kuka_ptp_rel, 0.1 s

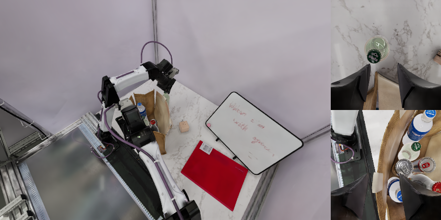R joints 71 89 90 -37 -4 -3, 125 114 282, 18 79 -58, 98 -22 0, 51. L joints -12 117 118 -57 -6 -9, 482 212 201, 56 -2 -83, -3 -100 0, 45. Camera -2 -240 858, 43 41 -80, 69 -72 0

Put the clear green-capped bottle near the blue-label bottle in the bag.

R: PTP_REL {A1 -0.01, A2 -0.02, A3 0.01, A4 0.20, A5 -0.08, A6 -0.10}
R: GRIP(50.4)
L: PTP_REL {A1 0.06, A2 -0.18, A3 -0.33, A4 0.25, A5 0.15, A6 0.05}
L: GRIP(46.1)
